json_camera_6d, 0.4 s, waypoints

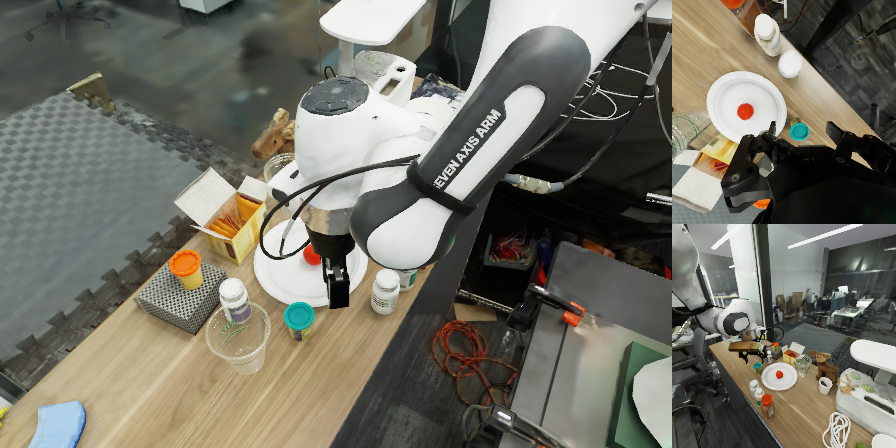R -8 91 717, -2 65 76, 16 76 -63, 83. Camera 723, 0 -66 -75
{"arm": {"position": [-0.008, 0.091, 0.717], "rotation": [0.986, -0.113, 0.120, 0.164, 0.756, -0.634], "gripper": 0.083}}

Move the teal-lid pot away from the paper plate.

{"arm": {"position": [-0.062, 0.127, 0.723], "rotation": [0.988, -0.116, 0.101, 0.154, 0.744, -0.650], "gripper": 0.083}}
